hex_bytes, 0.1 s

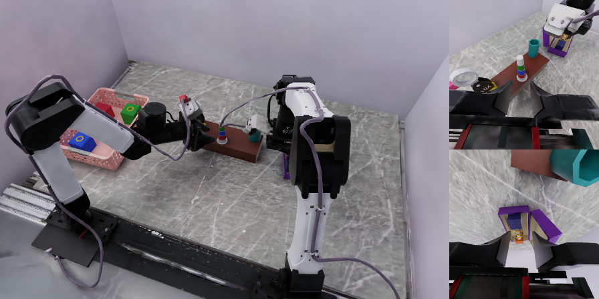R 203 711 571, 0 100 6, 12 -6 99, 52. L -54 694 618, 89 21 41, 41 2 -91, 43. Camera 799, 0 78 62, 100 1 0

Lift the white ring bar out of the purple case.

8038067FE80080880A6A6800800800800800800802
